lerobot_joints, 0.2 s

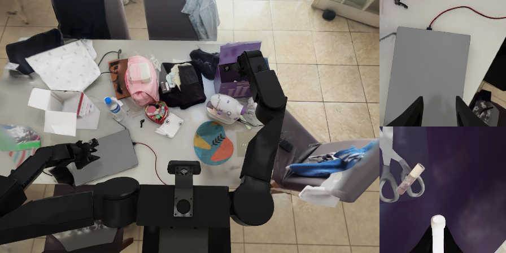R joints -84 18 97 -28 -5 62 10, 672 -291 153, 34 -13 -93, 93 15 32, 11. L joints 33 -112 -64 119 60 -39 -19, 195 396 211, 21 -38 -90, -87 -49 1, 34. Camera 2 -17 1172, 32 0 -95, 2 -100 0
{"right_j1.pos": -84.3, "right_j2.pos": 18.1, "right_j3.pos": 96.5, "right_j4.pos": -27.7, "right_j5.pos": -5.0, "right_j6.pos": 62.3, "right_j7.pos": 10.4, "right_grip.pos": 11, "left_j1.pos": 32.7, "left_j2.pos": -111.8, "left_j3.pos": -64.3, "left_j4.pos": 119.0, "left_j5.pos": 60.2, "left_j6.pos": -39.2, "left_j7.pos": -18.5, "left_grip.pos": 34}

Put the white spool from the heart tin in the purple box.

{"right_j1.pos": -80.5, "right_j2.pos": 16.5, "right_j3.pos": 97.9, "right_j4.pos": -24.8, "right_j5.pos": -3.5, "right_j6.pos": 59.9, "right_j7.pos": 8.2, "right_grip.pos": 7, "left_j1.pos": 32.7, "left_j2.pos": -111.8, "left_j3.pos": -64.3, "left_j4.pos": 119.0, "left_j5.pos": 60.2, "left_j6.pos": -39.2, "left_j7.pos": -18.5, "left_grip.pos": 34}
